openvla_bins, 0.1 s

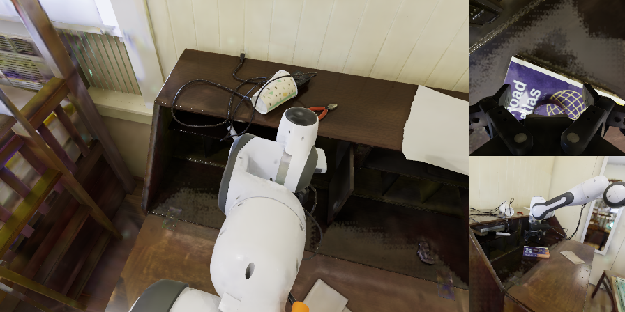R 144 119 908, 1 59 81, 68 59 -44, 88. Camera 866, 0 -59 -81

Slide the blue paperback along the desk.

129 127 130 128 129 130 255
